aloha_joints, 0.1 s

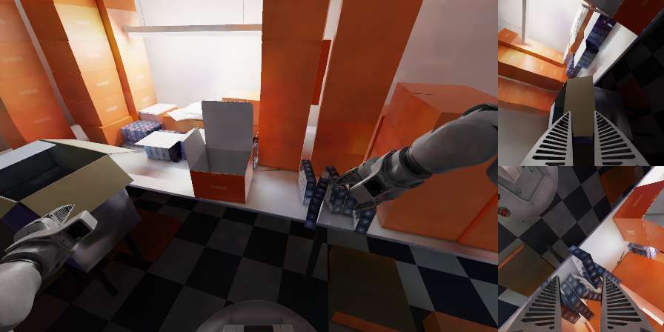R joints -114 -88 43 -140 -15 -19 62, 337 -266 293, 56 10 -82, 69 50 53, 75. L joints 133 40 -29 -154 16 54 4, 271 503 283, 85 41 -34, -14 -45 -88, 36. Base. Head 0 33. Camera -117 25 694, 84 0 -55, 0 -100 -1
[2.329, 0.705, -0.502, -2.681, 0.278, 0.934, 0.070, 0.30, -1.991, -1.529, 0.758, -2.438, -0.253, -0.329, 1.090, 0.62, 0.000, 0.000, 0.000, 0.000, 0.576]

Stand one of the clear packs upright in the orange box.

[2.329, 0.705, -0.502, -2.681, 0.278, 0.934, 0.070, 0.30, -1.761, -1.542, 0.533, -2.364, -0.247, -0.139, 1.120, 0.60, 0.000, 0.000, 0.000, 0.000, 0.576]
